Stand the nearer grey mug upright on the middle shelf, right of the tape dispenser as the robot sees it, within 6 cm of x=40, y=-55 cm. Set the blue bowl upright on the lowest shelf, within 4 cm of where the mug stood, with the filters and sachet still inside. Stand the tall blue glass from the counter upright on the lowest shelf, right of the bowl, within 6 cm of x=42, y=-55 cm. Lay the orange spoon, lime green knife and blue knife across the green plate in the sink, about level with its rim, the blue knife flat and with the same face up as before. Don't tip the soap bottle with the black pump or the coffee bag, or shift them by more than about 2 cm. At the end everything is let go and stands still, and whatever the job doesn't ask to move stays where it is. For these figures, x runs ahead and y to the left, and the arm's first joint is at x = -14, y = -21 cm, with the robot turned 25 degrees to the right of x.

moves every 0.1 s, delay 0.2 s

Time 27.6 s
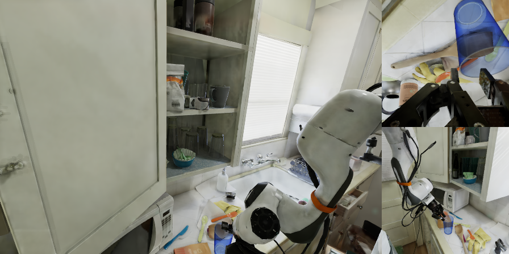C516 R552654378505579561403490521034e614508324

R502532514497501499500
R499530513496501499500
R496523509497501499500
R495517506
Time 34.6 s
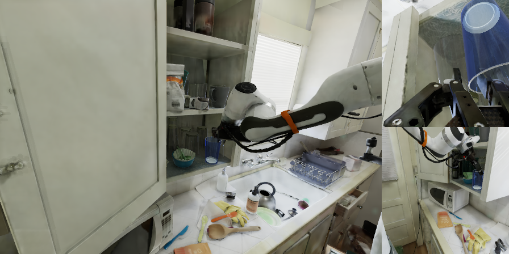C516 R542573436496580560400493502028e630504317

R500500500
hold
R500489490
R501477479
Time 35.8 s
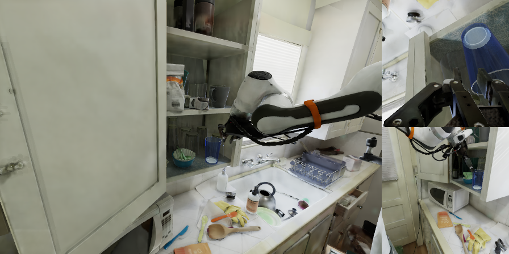C516 R547570420492585551401488505028e640505307

R501591469485494509500
R493591472486494509500
R485591477487494508500
R480593482487495506500
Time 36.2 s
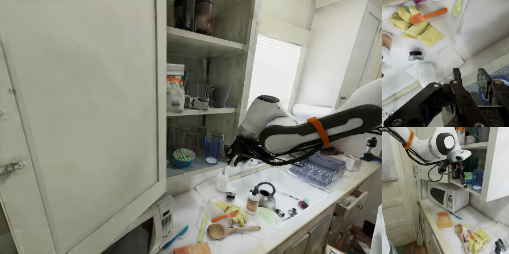C516 R551595410485592536402482505028e643505308

R475594487488496504500
R472594490489497503500
R469594493491499500500
R467594495493500498500
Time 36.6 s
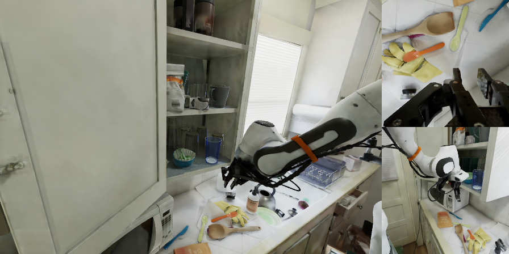C516 R547621402478595521403477504028e635505317

R462590499496504494500
R456586502498507491500
R452576504502512487500
R449566506504515484500
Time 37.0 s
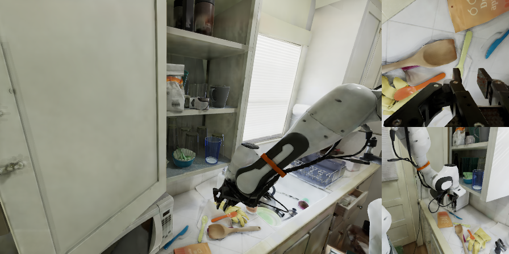C516 R539646396481598511402480508028e614509328

R454566511506515484505
R461569515505514484505
R475564520505509488500
R486559524505506491500
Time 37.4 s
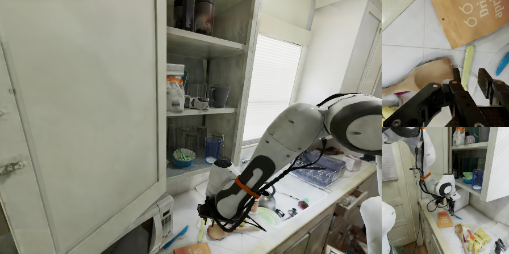C516 R526665393496599512402494521032e591519333

R495540522504503495500
R497522518504501497500
R497507514503500499500
R496499512
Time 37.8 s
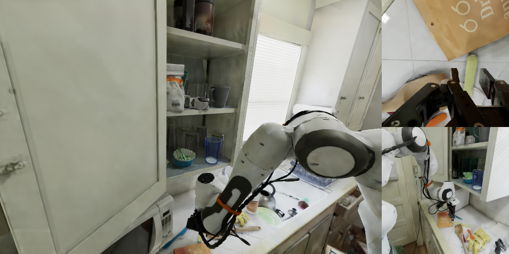C516 R522681395506599513404502527033e577531334

R498498510
R500499509
R501500507
R500501504
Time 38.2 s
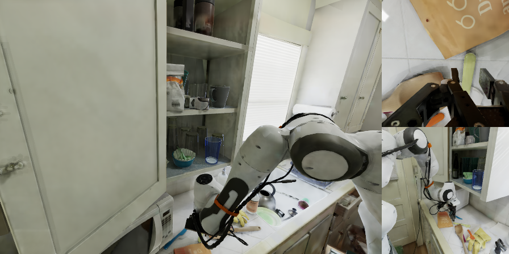C516 R521682397506599514404502528033e575533335

R500501502
R499502501
hold
hold
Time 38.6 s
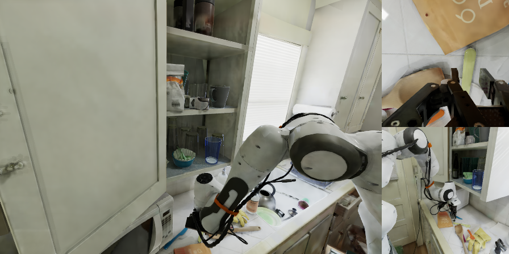C516 R522682399506599515404502528033e575533335

hold
hold
hold
hold
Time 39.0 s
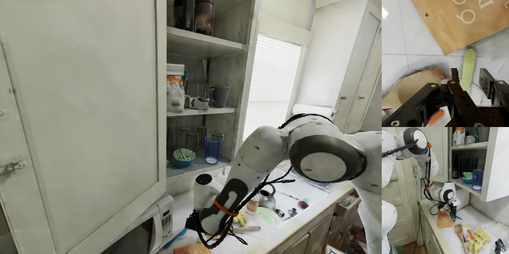C516 R521682399507599516404502527033e575534335

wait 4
R499510504500501501500
R497520510500502501500
R498528511
R498534511
R497530508
R496524505
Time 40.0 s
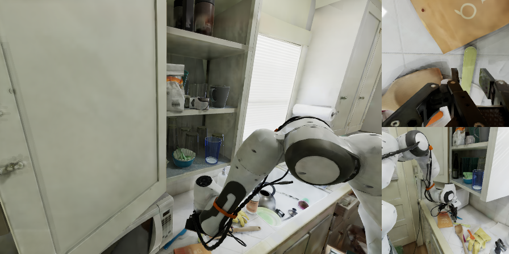C516 R522686401507598517404502528033e573537336

R494516502
R494509500
R494506499498502502500
R495505499498502502500
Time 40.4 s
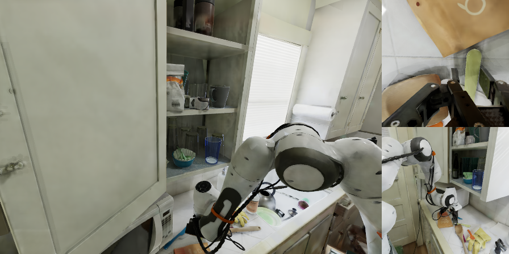C516 R522693403507598518404502528033e570542338

R496504498498502502492
R496504498498501502492
R496503498498501502494
R496502498498501502500
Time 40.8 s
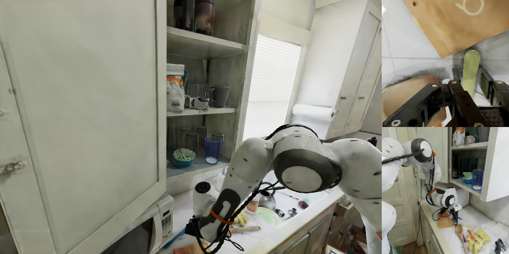C516 R522694403507598518404502528028e569543339

R497502498498502502500
R497502499
hold
hold
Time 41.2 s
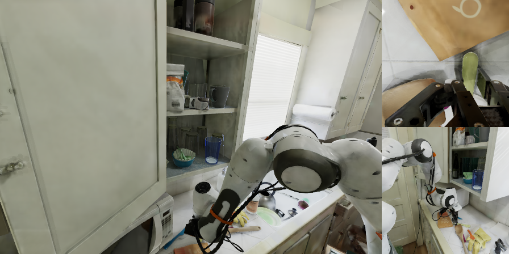C516 R521694403506598517404501529025e569543339

hold
hold
R501500499500499500475
R501500499500499500475
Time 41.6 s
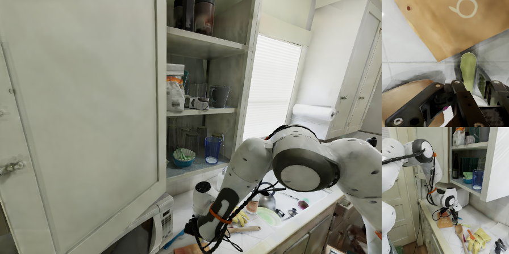C516 R521694403506599516405500530025e569543340

R501501499500499500478
R502501499500500499483
R502501499500500500483
R502501499500500500483
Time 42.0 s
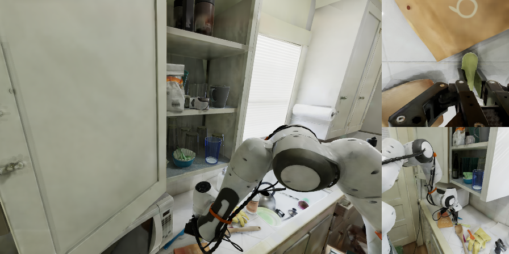C516 R520694403505599516404500529017e569543340

R502501499
R502501499
R502501499
R502501499
R502501499
R502501499
R502501499
R502501499
R502501499
R502501499
R502501499
R502501499
R502501499
R502501499
R502501499
R502501499
R502501499
R502485497
R502469495500499500490
R512446495499494500490
R522423495498488500490
R540411497496481500490
R557407498495475500490
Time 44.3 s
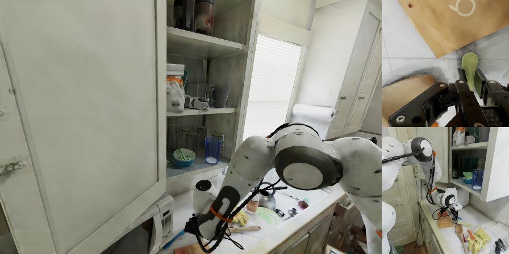C516 R520690403504598517403499526017e572540339

R570411499493471500490
R577416498493469500490
R581425497493468500490
R583434496494467500490
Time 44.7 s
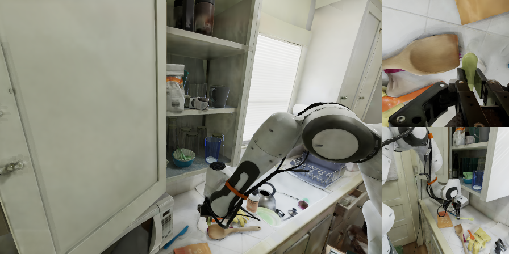C516 R532669407499599514400499503017e589523339

R586447495495466500490
R588458495495466501490
R589471496495467502490
R590480497495468503490
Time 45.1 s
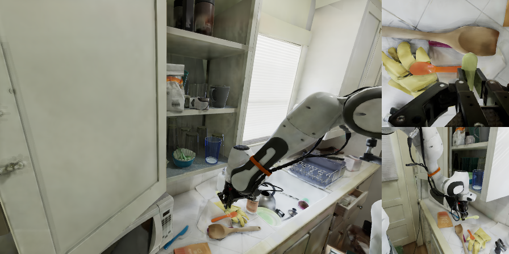C516 R556653411496600509405499470017e610511336

R589490499496470504490
R587496499496471504490
R585501500496472504490
R582504501496472504490
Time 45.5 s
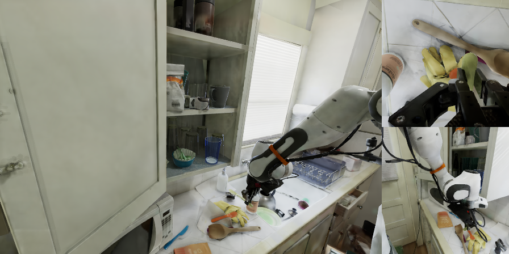C516 R584649414493600504419496442017e623507333

R581505503496472505490
R580506505495472505490
R580510509495472504490
R579514514495471503490
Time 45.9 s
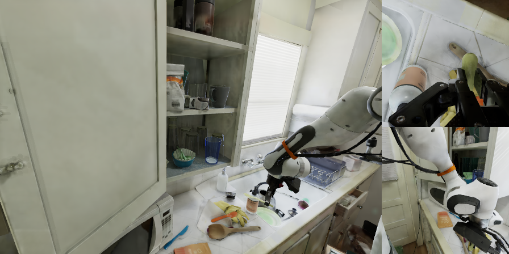C516 R610652416490599499438493422017e629507334

R577521523495471502490
R576527529495470502490
R570537538495470501490
R564545544494469501490
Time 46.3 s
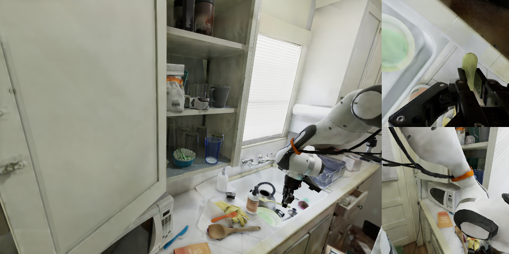C516 R635656419487599494463489408017e629510341

R548556553494471501490
R535564559495472501490
R522571563495475502490
R514574565496476503490
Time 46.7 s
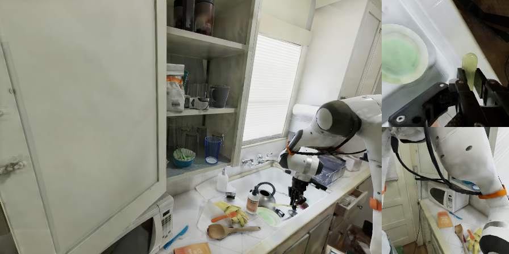C516 R654668430489599488492487401017e626521361

R505576560496481503490
R499577555497486503490
R492572545498492502490
R488567537498496502490
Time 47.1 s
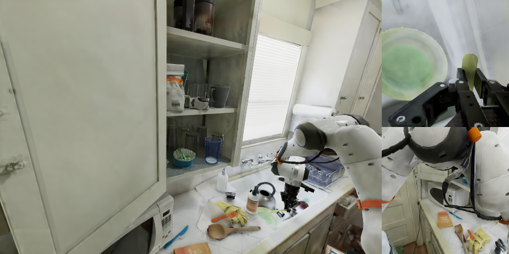C516 R659689444492598483515484402017e626541381

R491550528
R495535522
R499519518
R500508516
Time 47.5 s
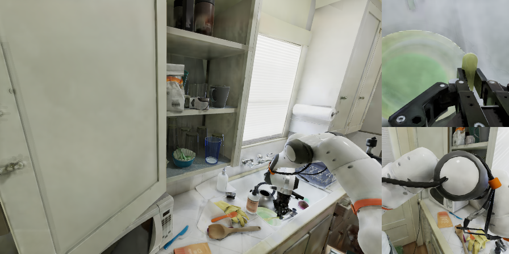C516 R656710451492598479521482404017e627559390

R500502515
R500500514
R499500513
R499502512
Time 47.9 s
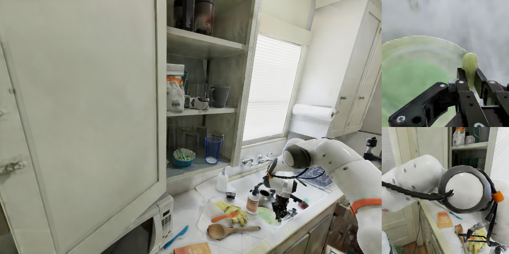C516 R656716452491597479521481404017e628565392

R499503511
R499503511
R500501511
R500499511
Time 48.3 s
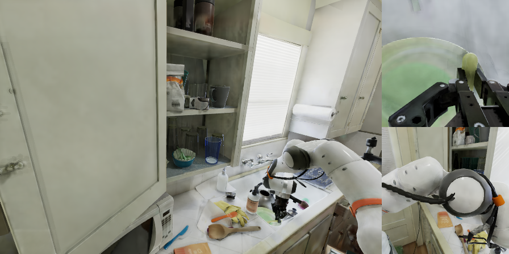C516 R656718452491597479521481404017e629567393

R500499510
R499499510
R499499510
R499499510
R500499509
R500499506
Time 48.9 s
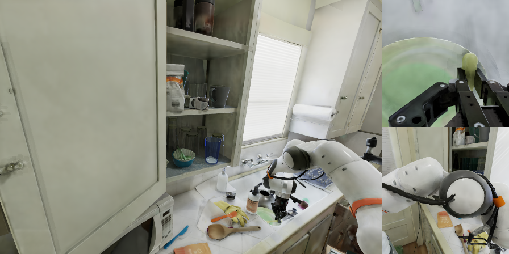C516 R656718453491597480521482404017e629567393

R500499503
hold
hold
R499499498
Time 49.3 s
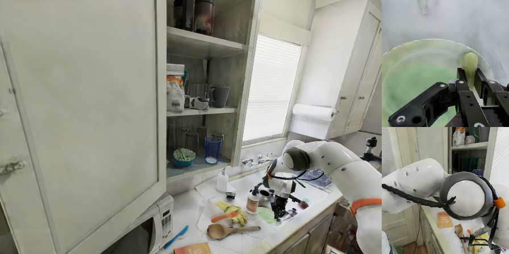C516 R656718455491598481520483404017e629568393

R500499498
R500499498
R500499498
R500499498
R500499498
R500499498
R499499498500499500514
R499499498500499500512
R499499499500499500512
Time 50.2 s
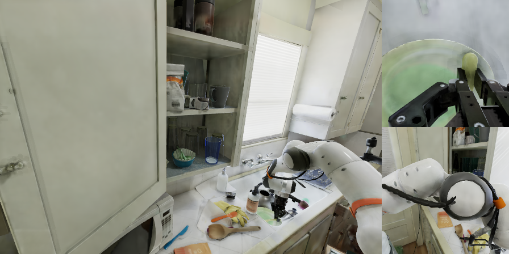C516 R656718455491598481520483403017e629568393

hold
hold
hold
hold
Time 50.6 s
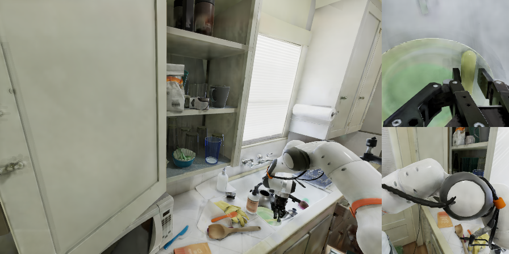C516 R656718455491598481520483403029e629568393

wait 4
R500483499
R500467498
R495442492500501500500
R490421486
R478411471501504500500
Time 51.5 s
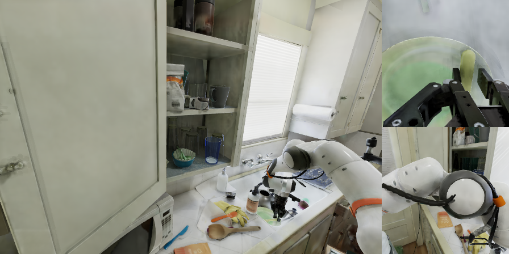C516 R655716456491598481521483404029e629565392

R468410458501506500500
R458417444501508500500
R453425437501508499500
R450432435502509499500
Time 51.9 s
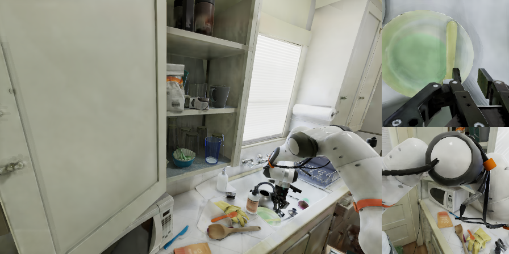C516 R648695452489598482520484403029e626547385

R450437436503509499500
R446442438504509501500
R444446440504509503500
R440452443504508505500
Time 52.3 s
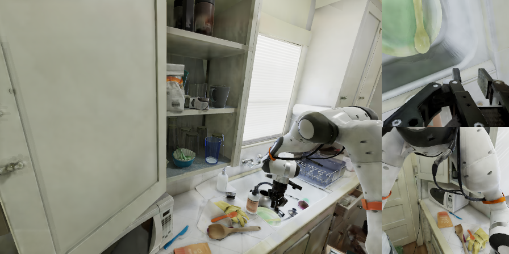C516 R632677435488598482515484403029e621527369

R437457446504508506500
R432464451503508508500
R427470454503509509500
R424477458503509511500
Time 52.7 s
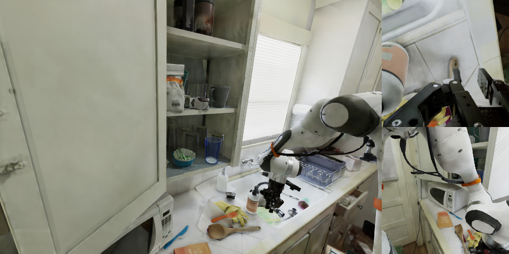C516 R612665419482597483513485402029e621515351

R422483462503509511500
R421491466503509510500
R421496471503508509500
R420504477504508507508
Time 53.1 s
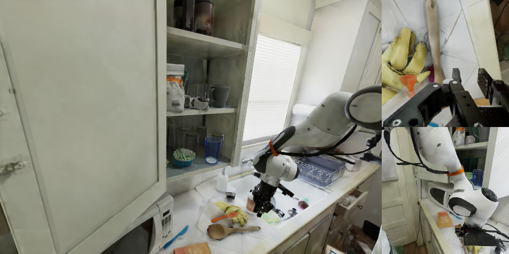C516 R587659405471594484510487401029e621510340

R419510482504508506508
R419519488504508505512
R419528493504508504506
R419537502504507502512
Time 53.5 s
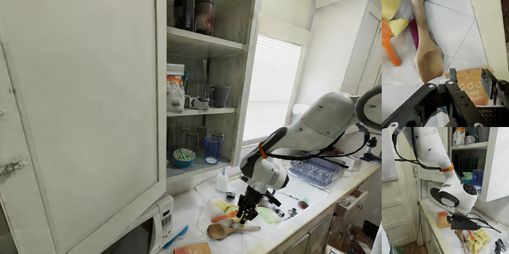C516 R562659395462592488507490401038e616510337

R418544507505507501508
R417549512505507500513
R416553514505507499508
R416555520505507499512
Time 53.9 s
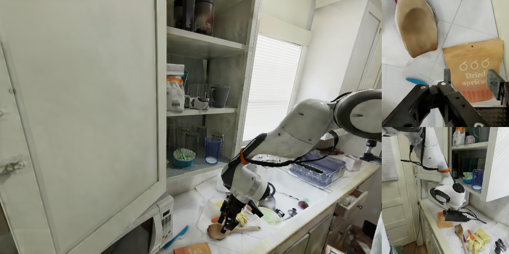C516 R538665389459591492504493400052e603516341

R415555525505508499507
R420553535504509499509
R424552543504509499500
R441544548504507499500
